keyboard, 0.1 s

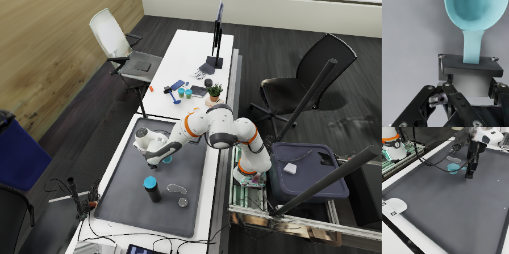R -256 1181 588, 2 100 1, 20 0 -98, 50. Camera 1258, 1 80 60, 100 -1 0

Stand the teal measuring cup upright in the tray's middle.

> a1 f5 s3 x41
